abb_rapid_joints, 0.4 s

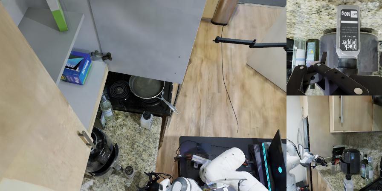R joints -57 -62 88 -164 -32 185 107, 472 71 128, 73 -47 -49, 54 84 -2, 87. Camera 448 263 1602, 1 -46 -89, -100 -3 0
MoveAbsJ [-56.6,-61.7,88.2,-163.8,-32.4,185.0,107.1], vmax, fine, tool0;
g_MoveTo 87.3;

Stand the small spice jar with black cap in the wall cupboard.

MoveAbsJ [-59.8,-64.6,91.3,-164.0,-31.0,190.1,109.2], vmax, fine, tool0;
